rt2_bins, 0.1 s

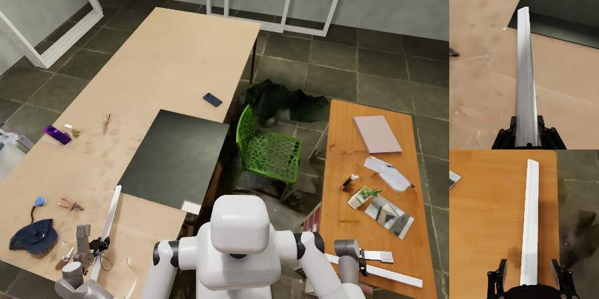R -32 -621 37, -17 -62 -76, -97 26 0, 68. L 138 606 116, 67 0 -74, 0 -100 0, 31. Camera -151 45 1288, 54 -3 -84, -6 -100 -1

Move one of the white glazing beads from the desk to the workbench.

0 128 129 126 128 128 127 32 128 128 128 127 125 127 255
